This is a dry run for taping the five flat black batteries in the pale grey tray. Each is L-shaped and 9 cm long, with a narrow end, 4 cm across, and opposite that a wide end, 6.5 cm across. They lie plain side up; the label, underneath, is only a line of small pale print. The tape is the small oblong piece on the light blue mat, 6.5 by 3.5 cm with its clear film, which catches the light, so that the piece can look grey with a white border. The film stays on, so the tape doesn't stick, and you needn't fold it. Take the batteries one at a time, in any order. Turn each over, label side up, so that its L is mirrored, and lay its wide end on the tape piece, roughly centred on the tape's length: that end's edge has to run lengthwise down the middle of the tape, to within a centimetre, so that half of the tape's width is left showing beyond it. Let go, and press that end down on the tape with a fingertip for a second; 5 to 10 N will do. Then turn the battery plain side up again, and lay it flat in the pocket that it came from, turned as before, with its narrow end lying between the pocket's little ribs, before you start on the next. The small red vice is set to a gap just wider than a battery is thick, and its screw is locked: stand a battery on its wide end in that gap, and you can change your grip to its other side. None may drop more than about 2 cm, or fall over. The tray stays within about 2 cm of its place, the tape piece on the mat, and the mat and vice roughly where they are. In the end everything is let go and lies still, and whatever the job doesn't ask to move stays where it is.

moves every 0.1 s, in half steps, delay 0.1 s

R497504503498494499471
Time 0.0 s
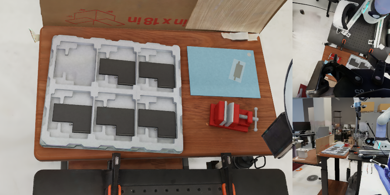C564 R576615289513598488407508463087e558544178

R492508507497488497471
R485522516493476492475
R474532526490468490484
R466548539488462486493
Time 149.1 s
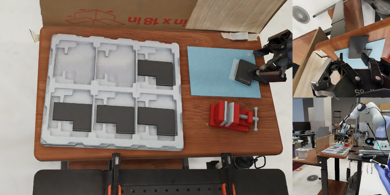C564 R609705370453587516467499406057e596575276

R518486471504492508500
R503490480502492507500
R496496486502492507500
R490502490502494507500
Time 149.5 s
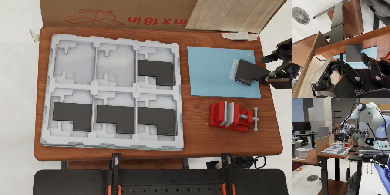C564 R613706368452586516467500405057e598575275

R489506491502494507500
R491508492502494507500
R493506497502494507500
R496502499503494505500
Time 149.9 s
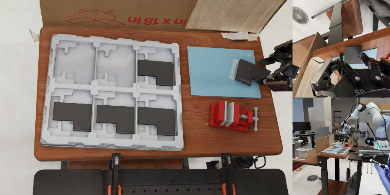C564 R612708367451586515468498405057e599576275

R497496500503496505500
R499494502503496505500
R499494502503496505500
R499494502503496505500
R499494502503496505500
R497494500503496505500
R497494500
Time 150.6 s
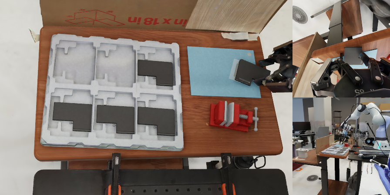C564 R612709366451586515469499405057e599577275

R496494502
R495496503
R493496505
R493496505
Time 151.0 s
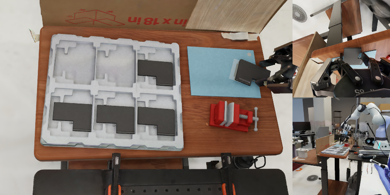C564 R612708366450585515471499404057e600577275

R495496503
R496496502
hold
hold
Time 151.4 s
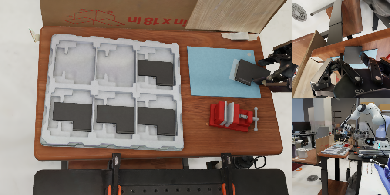C564 R611708367449585515470499405057e600577275

hold
hold
R501498498498500499460
R500496500498500499460
R500496500498500499460
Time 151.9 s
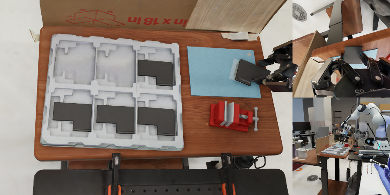C564 R611708367449584515470499405049e600577275

R501498498500500497460
R500498497500500497460
R500498497500500497460
R500494497
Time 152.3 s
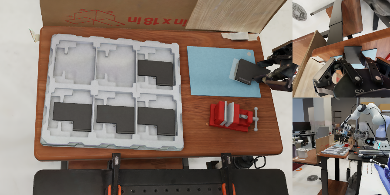C564 R611708367449584515470499405044e600577275

R500490497
R500480497
R500468497498500493490
R499450494495498478490
R498436490490498464490
R492424478486496450490
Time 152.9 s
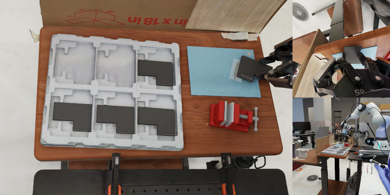C564 R612704368451586515471501404044e598574275

R487416469485498442490
R477410456483498438490
R474408443484498436490
R468416431486500438490
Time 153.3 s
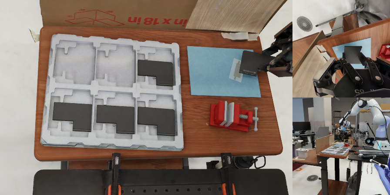C564 R609694367473596508475501403044e585563273

R465424426489500437490
R463438422490500438490
R459450423492498440490
R456464427494498441490
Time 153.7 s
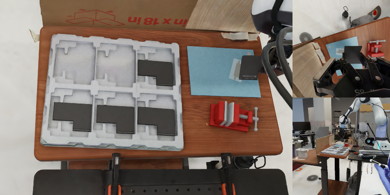C564 R604684359504600499478500403044e570551267

R455474431495498442490
R456482434497498443490
R456486437497498443490
R459486436494498444490
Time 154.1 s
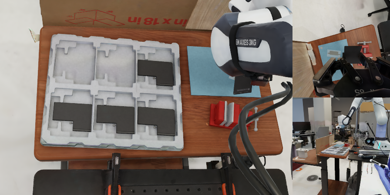C564 R596681350532594494481501402044e559546262

R462484439494498444490
R466482447495496442490
R472480455495496442490
R485482470498498458490
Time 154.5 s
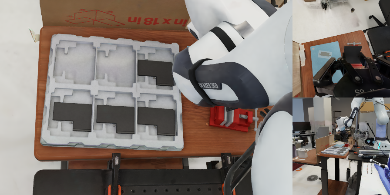C564 R589681340557582490484499401044e552545261

R492486481498498458490
R499488489498496452490
R502492494497496446490
R500494503497494443490
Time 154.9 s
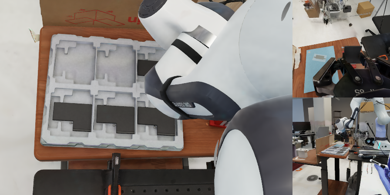C564 R586679335572568488485498401044e546546262

R499498514498494455490
R501498524501496467490
R506502528503496480490
R509502527506498487490
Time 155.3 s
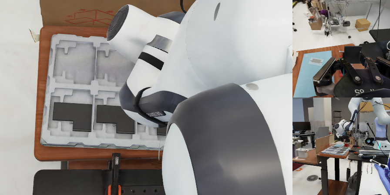C564 R585680333584552487487496401044e540550267

R508504525506498489490
R508508522506498492490
R508510522506498492490
R507512521506498492490
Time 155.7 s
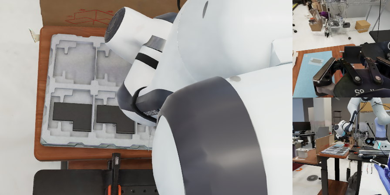C564 R585681333585551486486496401044e539552269

R507512521506498492490
R505514522508498493490
R505510522508496493490
R504506524507496495490
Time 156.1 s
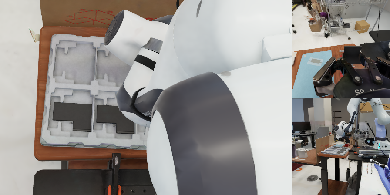C564 R585683333585550486486496401044e538553270

R504502524507496495490
R502500522507496495490
R502500522507496495490
R502500522507496495490
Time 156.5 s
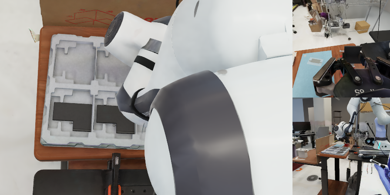C564 R586683333586550487486497401044e538554271

R502502517505498497490
R501502511
R501502506
hold
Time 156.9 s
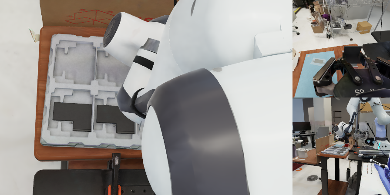C564 R586683336587549489487500401044e538554272

hold
hold
hold
hold
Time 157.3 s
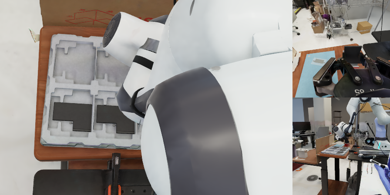C564 R586684336587549489487500401044e538555272

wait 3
R498500499
R498502499
R498508499
R500516497503500500490
R500522497
R501528498
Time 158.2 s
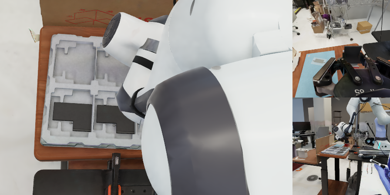C564 R586684336587549489487500401044e538555272

R501532498
R500528500
R499528504
R499528507
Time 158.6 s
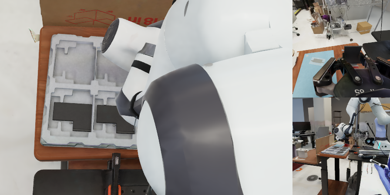C564 R586686335587548489487500401044e537556273

R499526507
R501528506
R501528506
R501524506
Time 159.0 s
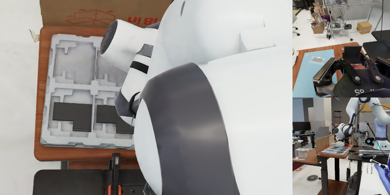C564 R585688335587548489487500401044e537557274

R502520507
R502516507
R501514506
R501514506
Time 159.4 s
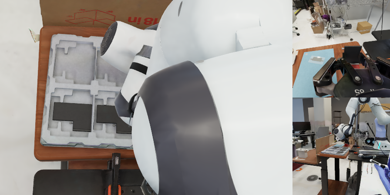C564 R585689335587548489487500401044e537558275

R502512504
R502508504
R500504503
hold
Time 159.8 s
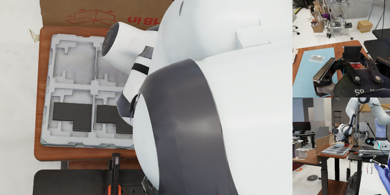C564 R586690335587549489487501401044e537558275

hold
hold
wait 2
R501498498498500499535
R501498498498500499535
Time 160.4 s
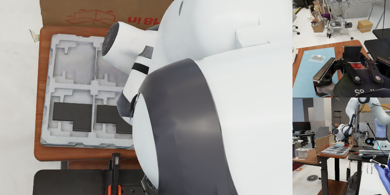C564 R586691336587549489487501401044e537559276

R501498498499500502535
R498498499499500504527
R498498499502500517518
R497498497502500530510
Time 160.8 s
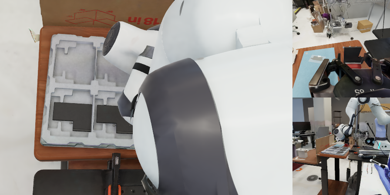C564 R586691336586549489487501401073e537558275

R499494494503500544500
R501490486503500554500
R502486478501502560500
R498486473501502562500
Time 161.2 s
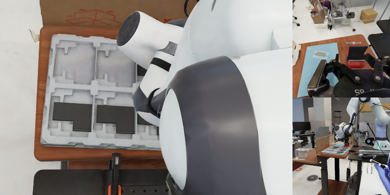C564 R586692339577564492488502401078e542554273

R495486471502502561500
R491490473504500562500
R488494473504500562500
R489496476505498561500
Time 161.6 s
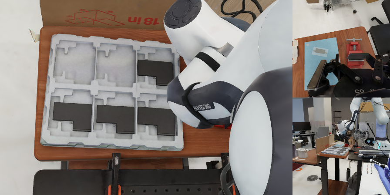C564 R587692338555583494487501401078e552548266

R488496477504498559500
R485494480505498558500
R485494483506498559500
R486494486506496559500
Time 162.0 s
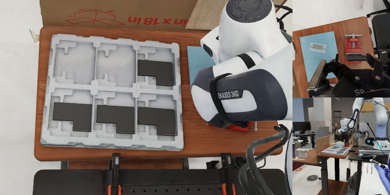C564 R588692337529596496486500401078e560545261

R487494487508496557500
R489494488508496557500
R488494490509496556500
R486494492509496556500
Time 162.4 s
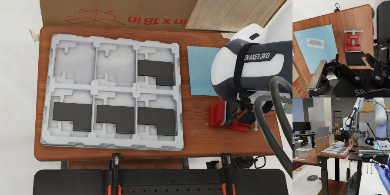C564 R588693337501600499486499401078e566544258

R485494493508496557500
R483494499506494559500
R482496506508494560500
R483500512510496562500
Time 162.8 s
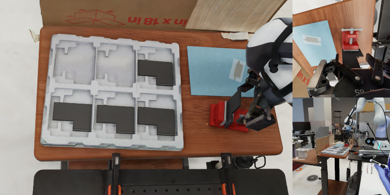C564 R588692334475597502486499401078e573545257

R482504516511496563500
R481504518511496563500
R481504521510496564500
R480502522511498566500
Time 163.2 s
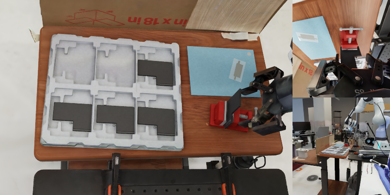C564 R589692333451587504487497401078e582549258

R480498525513498557500
R480496528512498548500
R480494528511498534500
R479488529510498523500
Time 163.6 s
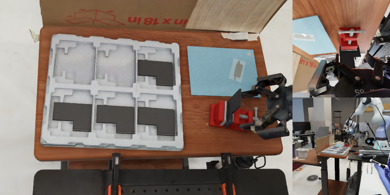C564 R589694332432573506488496401078e592555261

R479484527510498516500
R477480522508500512500
R479478519508500512500
R482480516508500512500
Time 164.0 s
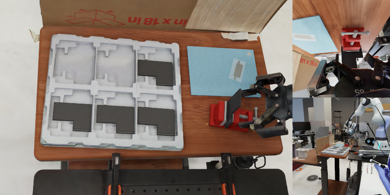C564 R588695334429570506488497401078e595558262

R486484512505500509500
R492490507505500507500
R497496503
hold
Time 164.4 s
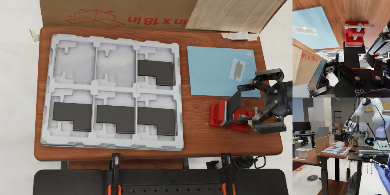C564 R586692336426567508488499401078e595558261

hold
hold
hold
hold
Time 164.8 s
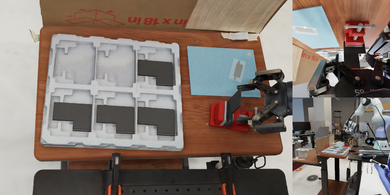C564 R586692336426566509488500401078e596558261

hold
hold
R500502500498500499460
R502502501498500499460
R500502500498500499460
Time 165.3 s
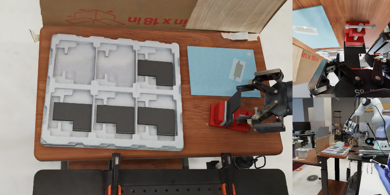C564 R586692336426566509488500401070e596558261

R500502500498500499460
R500502500498500499460
R500502500498500499460
R500502500498500499460
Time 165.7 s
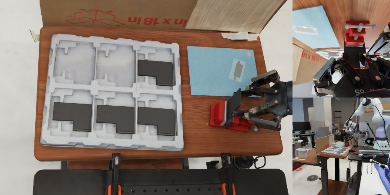C564 R586692336426566509488500401044e596558261

R500502500498500499460
R500498500498500499460
R500494500
R500480500
R501466498
R501448498
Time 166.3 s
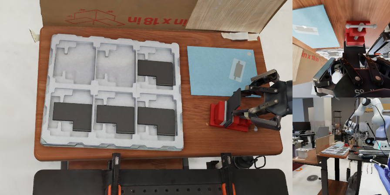C564 R586692336426566509489500401044e595558261

R501434496
R498434496498500496490
R495438493498500490490
R480456497496500476490
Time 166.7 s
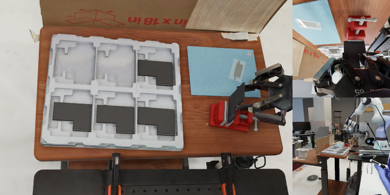C564 R587687338426567509488501401044e593556260

R464470494494498462490
R442484499493498448490
R425490501492496440490
R415490504495496439490
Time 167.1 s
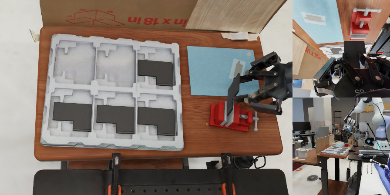C564 R582684342436576508489501401044e585551259

R415488504495496442490
R433488497498498452490
R439490500499500453490
R443492503499502453490
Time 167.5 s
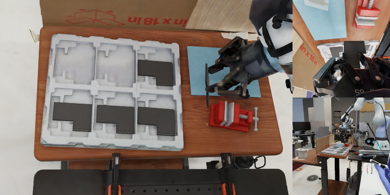C564 R567683346456590504493500400044e573545258

R449494506499502456490
R440492511499500456490
R436492516501500454490
R445492515503500458490
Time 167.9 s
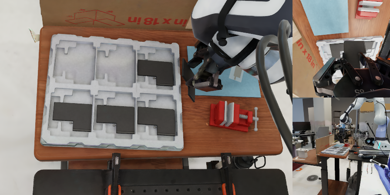C564 R554684349478598500494499400044e564544259

R443494521504500457490
R440498526504502457490
R448498530504502460490
R440508536503502461490
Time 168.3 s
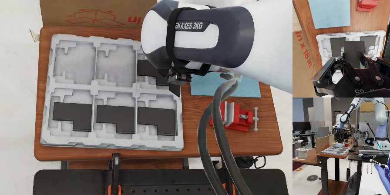C564 R544684351496600500496500400044e558544260

R439518538500500462490
R444524537500500462490
R443532542498500460490
R441536545498500458490
